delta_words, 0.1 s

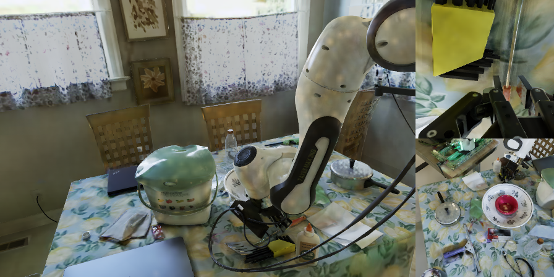R 194 600 690, 36 90 26, -52 -4 86, 25. Camera 629, -3 37 93, 100 7 0

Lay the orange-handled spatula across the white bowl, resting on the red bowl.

R right 1 down 11 away 3 tipaway 0
